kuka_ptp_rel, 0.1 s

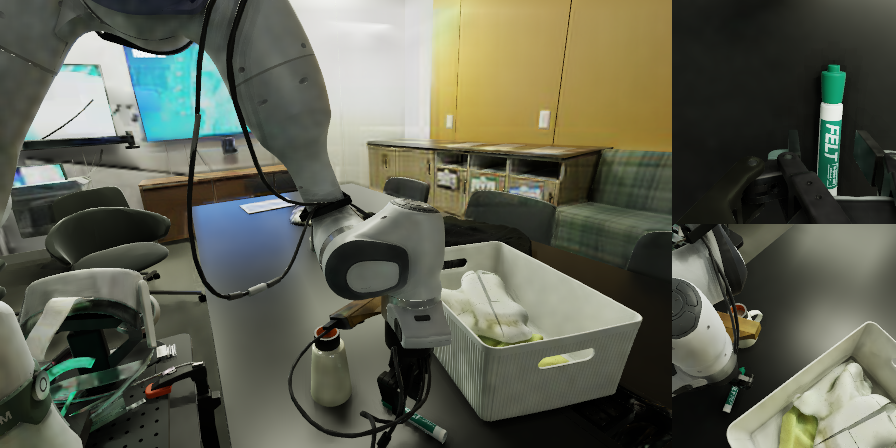R joints 1 35 -5 -126 8 158 52, 531 -54 43, -3 0 -100, 90 43 -3, 45. Camera 278 -429 508, 34 89 -30, 93 -37 -6

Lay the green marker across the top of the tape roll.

PTP_REL {A1 -0.21, A2 0.36, A3 0.19, A4 0.12, A5 -0.03, A6 0.27, A7 -0.01}
GRIP(45.0)
